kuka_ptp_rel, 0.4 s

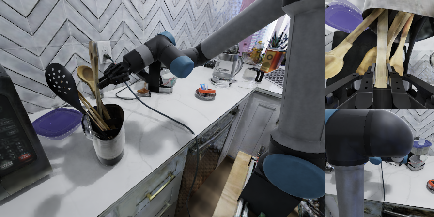R joints -182 -73 114 -152 -27 112, 564 340 243, 18 89 -42, -98 20 -2, 18. Camera 75 566 464, 57 -63 -53, -72 -70 6

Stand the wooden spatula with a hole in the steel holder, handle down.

PTP_REL {A1 0.14, A2 2.06, A3 0.85, A4 -3.08, A5 -0.16, A6 0.18}
GRIP(0.0)
